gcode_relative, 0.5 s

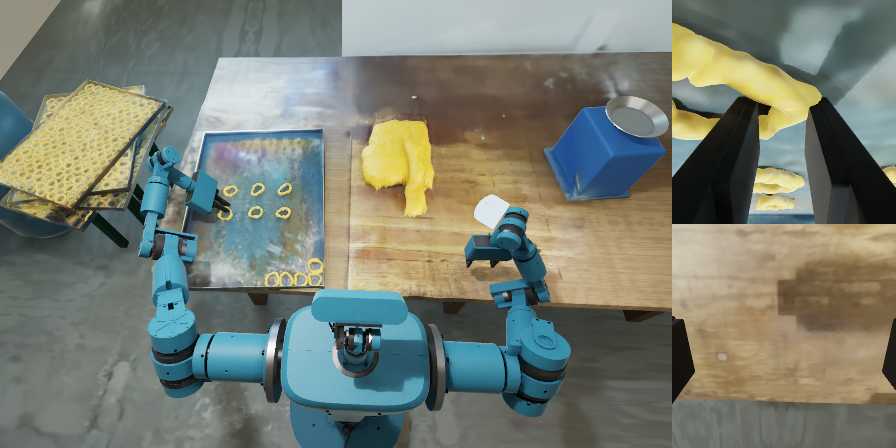R 378 -422 86, 0 -1 -100, 3 -100 1, 72. L 607 495 25, 0 -55 -83, 100 1 -1, 17. Camera -148 23 1215, 50 3 -86, 4 -100 -1

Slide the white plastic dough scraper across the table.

T2 G91 G1 X-4.8 Y-8.9 Z34.7 A0.1 B-0.4 C-0.1 S39.2
